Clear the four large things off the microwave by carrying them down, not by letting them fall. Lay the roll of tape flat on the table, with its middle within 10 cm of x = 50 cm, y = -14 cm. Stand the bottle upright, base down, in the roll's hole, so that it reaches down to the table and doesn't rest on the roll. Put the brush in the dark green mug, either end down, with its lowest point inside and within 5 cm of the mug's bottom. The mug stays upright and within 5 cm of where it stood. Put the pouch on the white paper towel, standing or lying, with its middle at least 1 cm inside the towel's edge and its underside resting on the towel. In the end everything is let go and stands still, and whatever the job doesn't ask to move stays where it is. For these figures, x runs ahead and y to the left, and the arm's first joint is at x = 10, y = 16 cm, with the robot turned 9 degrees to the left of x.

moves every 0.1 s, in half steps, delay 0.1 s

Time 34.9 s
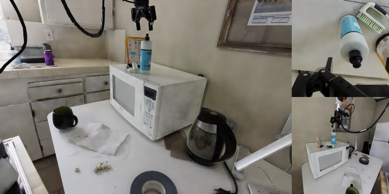C523 R498495454519596519431500572088e411453349

R515550517
R515544513
R511536511
R511534509
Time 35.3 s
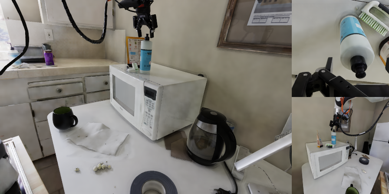C523 R500503456518597518431500572088e412455351

R507528508
R507526508
R507524508
R507522508
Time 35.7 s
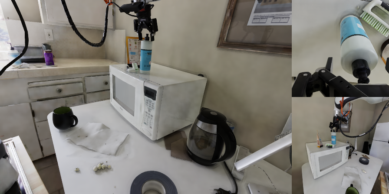C523 R501506457518597518431500572088e413455351

R507524508
R507524508
R507524508
R504518506
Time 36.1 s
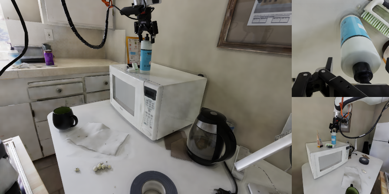C523 R501509457518597518431500572088e413455352

R502512506
R502508504
R502504504
R502504504
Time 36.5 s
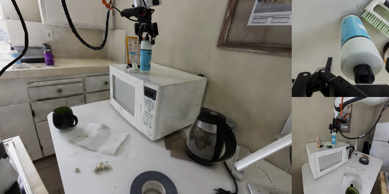C523 R502510458518597518431500572088e414456352

R500504504
R500506500
R498504498
R496500494
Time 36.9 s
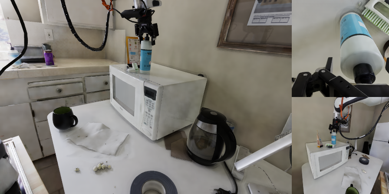C523 R503511459519596519431500572088e414455352

R496496494
R496494494
R496494496
R498498498
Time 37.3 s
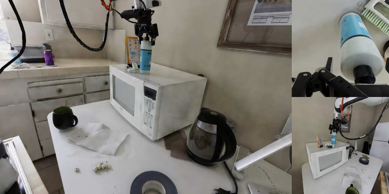C523 R502511458520596520430500572088e413455352

hold
hold
hold
hold
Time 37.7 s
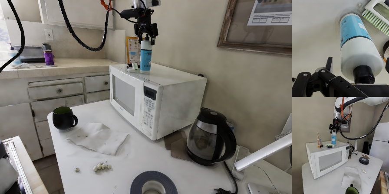C523 R502511458520596520430500572088e413455351

hold
hold
R502500502500500500460
R502500502500500500460
R502500502500500500460
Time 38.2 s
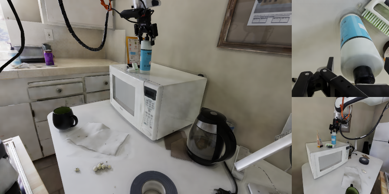C523 R502511458520596520430500572080e413455351

R502500502500500500460
R502500502500500500460
R502500502498500500460
R502500502498500500460
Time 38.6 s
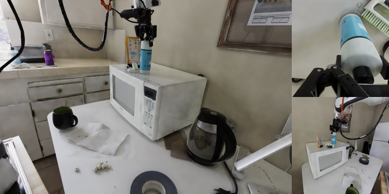C523 R502511458520596520431500572062e413455351

R502500502498500500460
hold
hold
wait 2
R501472488
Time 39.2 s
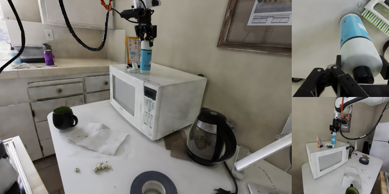C523 R502511458520596520430500572062e413455351

R502444472
R504436444500504500490
R506434421502506500490
R503446410502508500490
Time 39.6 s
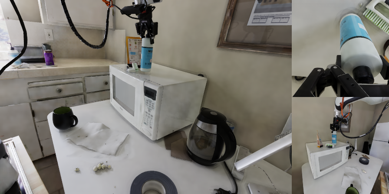C523 R503506456520596519431500573062e413455351

R498462396502510500490
R492478388502510502490
R488490387502510502490
R485494383502510502490
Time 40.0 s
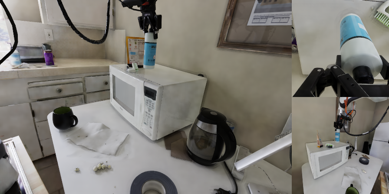C523 R507501444521596518435500576062e410452345

R485496383502512500490
R486494389502510500490
R488494387504510498490
R489494386504510498490
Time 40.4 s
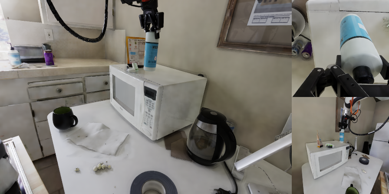C523 R507501429521597515440500580062e406449337

R490496388504510496490
R492496388504512496490
R492496390504512496490
R494496394504510494490
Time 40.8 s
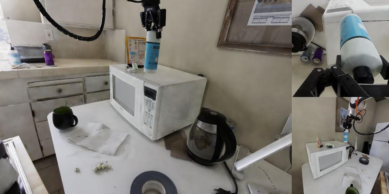C523 R508500415520597514445499583062e401448330

R496498392504510494490
R496500390501512492490
R498500392501512492490
R498506394501512492490
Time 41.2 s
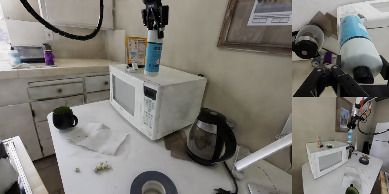C523 R509500401520597513450498587062e396447324

R498510394501512492490
R498514398501510492490
R498520398501510490490
R498526398501512490490
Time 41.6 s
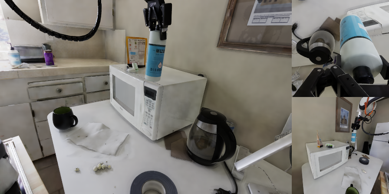C523 R511502386521597512456498590062e392447319

R497528402501512490490
R495536404501512492490
R495542408501512492490
R495546412501512492490
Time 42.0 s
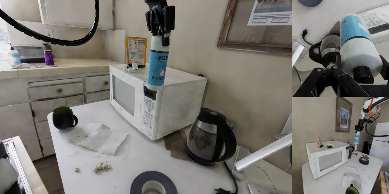C523 R512507373522597510462499593062e388447315

R496552416501512490490
R496558418501512490490
R494558424501510490490
R492564426501510492490
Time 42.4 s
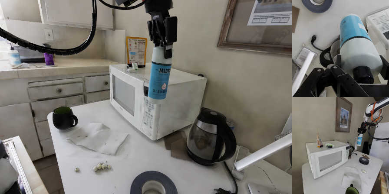C523 R513515361523597509469499595062e386447312

R493568430499510492490
R491566436499510490490
R492570440499510490490
R492574442501512490490
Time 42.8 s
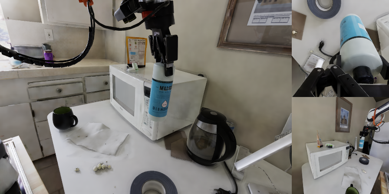C523 R514525351523597507474499597062e384448311

R492572444501512492490
R492576444501512492490
R496576446499512492490
R498576448499512492490
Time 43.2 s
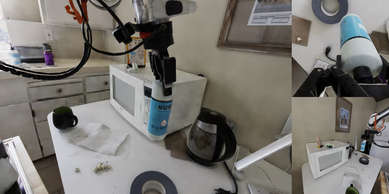C523 R514536343524597506480499598062e384448311

R500578448499514492490
R500580448499514492490
R500578450499514492490
R499580454500512494490
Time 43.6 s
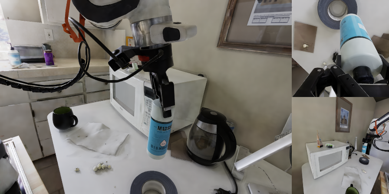C523 R514548335525597505485499599062e387447312

R499576462500512494490
R500568468500510494490
R498556474500508494490
R499546484499506492490
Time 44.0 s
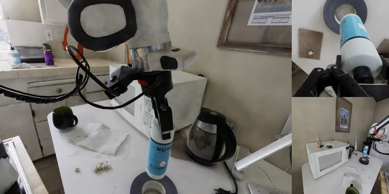C523 R515560329525597503490500600062e392447314

R497538492501504492490
R496530498502502494490
R494524500502502494490
R494520502504502494490
